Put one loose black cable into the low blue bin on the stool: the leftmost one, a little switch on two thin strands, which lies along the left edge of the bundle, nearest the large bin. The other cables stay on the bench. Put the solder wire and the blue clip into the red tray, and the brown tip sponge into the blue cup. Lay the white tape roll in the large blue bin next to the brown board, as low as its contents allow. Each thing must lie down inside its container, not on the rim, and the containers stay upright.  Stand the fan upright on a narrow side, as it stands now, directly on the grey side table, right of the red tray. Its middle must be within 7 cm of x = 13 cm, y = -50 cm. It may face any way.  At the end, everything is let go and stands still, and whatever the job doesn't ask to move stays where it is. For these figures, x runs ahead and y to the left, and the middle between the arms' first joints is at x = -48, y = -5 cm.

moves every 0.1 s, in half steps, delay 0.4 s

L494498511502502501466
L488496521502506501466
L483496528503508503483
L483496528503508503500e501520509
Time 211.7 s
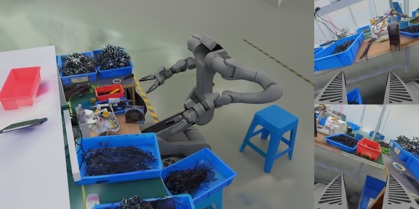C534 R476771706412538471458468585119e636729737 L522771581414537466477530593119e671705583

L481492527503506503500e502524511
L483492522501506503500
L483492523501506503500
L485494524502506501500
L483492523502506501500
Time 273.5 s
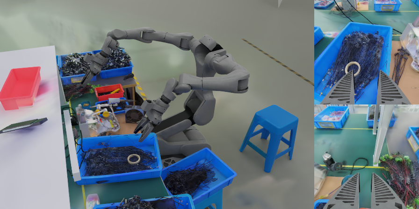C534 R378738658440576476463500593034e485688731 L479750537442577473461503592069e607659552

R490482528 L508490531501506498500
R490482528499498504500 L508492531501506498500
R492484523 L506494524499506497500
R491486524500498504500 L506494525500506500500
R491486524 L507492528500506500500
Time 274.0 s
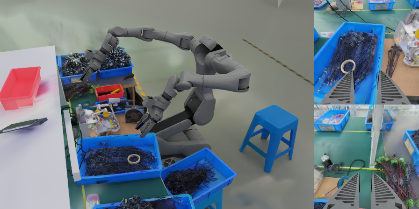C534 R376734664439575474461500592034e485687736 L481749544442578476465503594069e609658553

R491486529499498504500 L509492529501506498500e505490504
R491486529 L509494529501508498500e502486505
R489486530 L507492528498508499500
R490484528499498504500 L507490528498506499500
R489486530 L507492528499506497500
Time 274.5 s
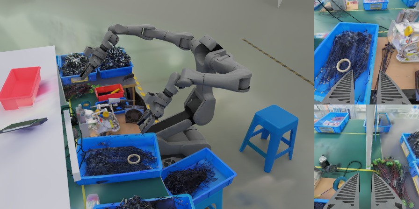C534 R374731670437573473460499592034e486686741 L482747551441578479470503595069e610658553

R492488527 L506494525501506498500
R492488527499498504500 L506494525500506500500
R489490530 L506496530500506500500
R489490530 L508498531501506498500
R489488530499498502500 L509496529501508498500
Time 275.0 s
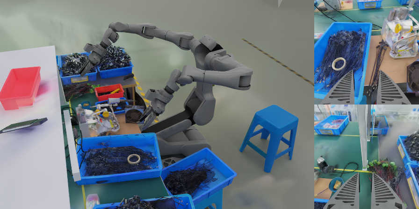C534 R372728676436571471459500591034e487686745 L484745558441579482475503597069e611656554

R490490533 L509494529500508500500
R489492534499500502500 L505492532500508500500
R490492533499500504500 L506496530500506500500e500486504
R491494531 L506496525501506498500
R492492527501498503500 L504492525500506500500
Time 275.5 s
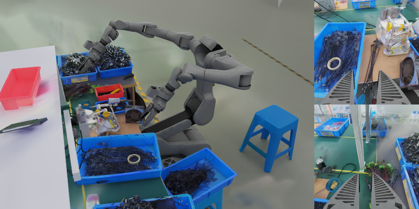C534 R370725682435570469457500590034e488685749 L485744564441579486480503598069e612655554

R490492528 L503492527499506502500
R490494533499498502500 L505496532500506500500
R489494534 L506498530500506500500
R489492534 L504496529500506500500
R490490533499500502500 L504496529502506501500
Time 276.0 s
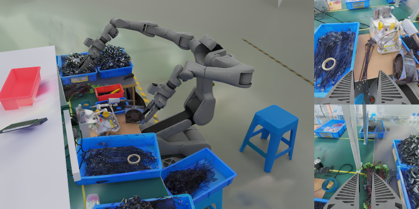C534 R369723689435569468456500590034e490684752 L486743571440579489486503599069e613653555

R490494533499498502500 L504496529501508503500
R491496531 L503496527502506501500
R490492528499500504500 L505500527500506500500e500498500
R489490530 L504500529499506502500
R490494533501498503500 L503502531501508503500
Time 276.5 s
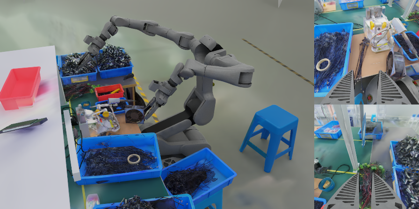C534 R367721695434568466454500589034e491683754 L488742578439579492491503600069e613653555

R490492533 L500500528501508503500
R488490532499498502500 L504502529502508501500
R488490532 L506502530500506500500
R488490532499500504500 L504500529499506502500
R490490528 L503502527501506503500
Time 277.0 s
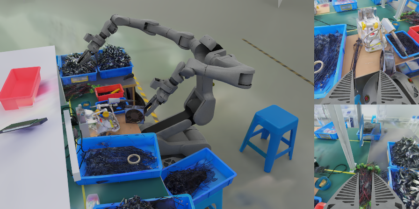C534 R365720702434567465453500588034e492683756 L489742585438578497497502600069e614655555

R492494527501498503500 L500500523501506503500
R491494524 L502502522e499496502
R492494523 L501500520500504500500
R493494519499500502500 L502502518500506500500
R494494517 L502502518e501504498
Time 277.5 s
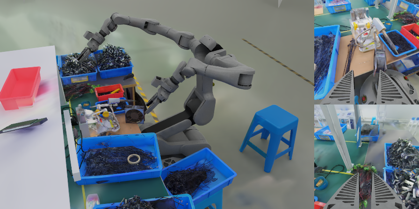C534 R363718709434566464452500588034e492682758 L490742592437578501503502600069e614655555

R493496519499498502500 L501502515501504503500
R494496517 L505506515
R494496515 L506504513e501496503
R495496513 L503502510500504500500e499488504
R494498511 L498498510
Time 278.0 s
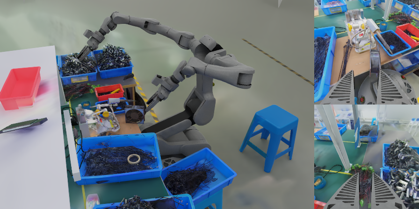C534 R362717713433565463451500587034e493681758 L490742596436577503507502600069e614654555

R494498511 L499498508
R496498511 L499500508
R496496511501498503500 L500500511500502500500
R496496511 L502500511500504500500e501508498
R495498513 L501502513e501510496
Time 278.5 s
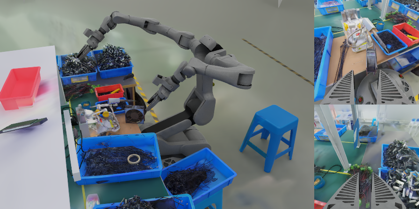C534 R361716716433565463451500587034e493681758 L491743599436577505509501600069e614655555

R495498513 L504506512502502501500
R495498513 L503506510
R496498511 L503504510500502500500e501494503
R497498508 L500502504e500490504
hold
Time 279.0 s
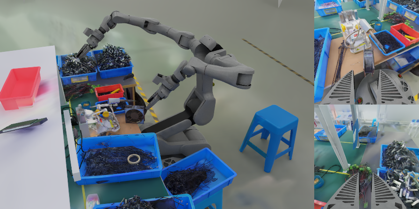C534 R360715718433564462450500587034e493681758 L490742602436576507511501599069e613655554

hold
hold
hold
hold
hold
